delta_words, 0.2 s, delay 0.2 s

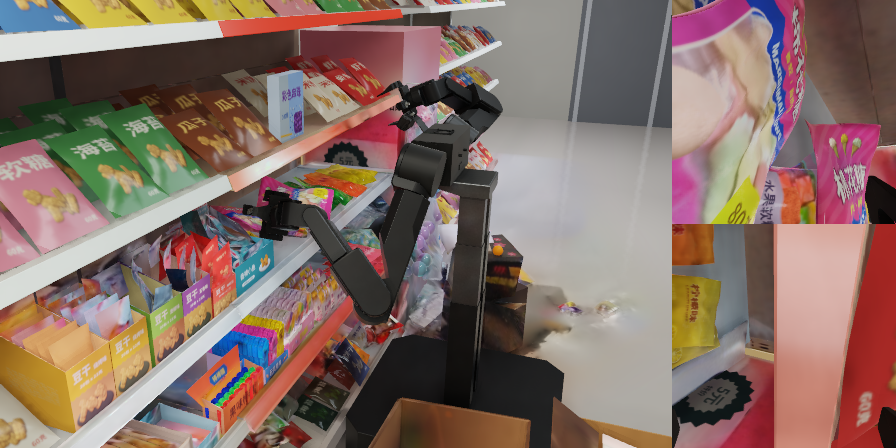R 168 362 2116, -85 40 35, -38 -92 12, 99. L -198 575 1640, -52 29 80, 12 -90 41, 84. Camera 644, 0 34 94, 100 0 0

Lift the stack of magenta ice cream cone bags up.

R close 1 L left 5 down 4 near 1 tipaway 0 open 1
